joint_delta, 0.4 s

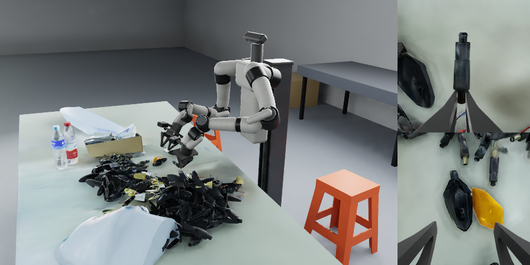R joints 9 19 -18 -132 22 75 13, 450 -75 84, 57 23 -79, 36 -93 -1, 61. L joints -19 54 -34 -119 4 50 -50, 435 154 73, 13 -38 -91, -93 -38 3, 8. Camera 903 1706 830, -32 -88 -34, -94 34 0

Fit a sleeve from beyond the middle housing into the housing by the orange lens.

R497445487520412511456501 L492576489487486402441492
